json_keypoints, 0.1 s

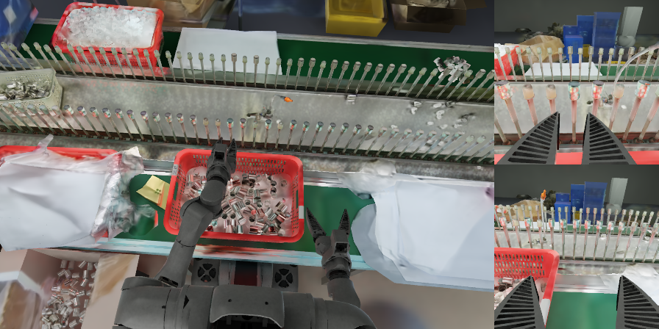R 347 -256 286, 92 2 -40, 3 -100 3, 119. L 607 113 265, 90 -3 -44, -4 -100 -1, 37. Camera -7 11 1338, 44 1 -90, 7 -100 2
{"right": {"points": [236.9, -258.3, 334.1, 344.8, -187.1, 284.0, 348.8, -325.7, 287.8]}, "left": {"points": [499.0, 116.9, 317.7, 605.5, 84.1, 264.9, 607.9, 141.3, 265.2]}}

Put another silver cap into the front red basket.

{"left": {"points": [520.7, 110.3, 340.2, 631.6, 81.2, 294.2, 631.5, 139.9, 294.2]}}
